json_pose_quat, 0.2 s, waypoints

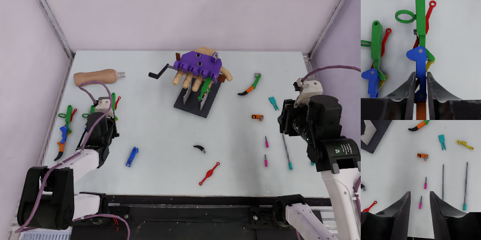R 242 -283 268, 83 7 -55, 9 -100 0, 27. L 334 309 67, 87 8 -48, 7 -100 -3, 14. Camera -174 18 958, 51 2 -86, 2 -100 -1
{"right": {"position": [0.242, -0.283, 0.268], "rotation": [0.020, -0.879, -0.038, -0.475], "gripper": 0.027}, "left": {"position": [0.334, 0.309, 0.067], "rotation": [0.032, -0.860, -0.021, -0.508], "gripper": 0.014}}

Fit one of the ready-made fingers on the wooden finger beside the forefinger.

{"right": {"gripper": 0.028}, "left": {"position": [0.334, 0.309, 0.064], "rotation": [0.029, -0.860, -0.021, -0.508], "gripper": 0.000}}
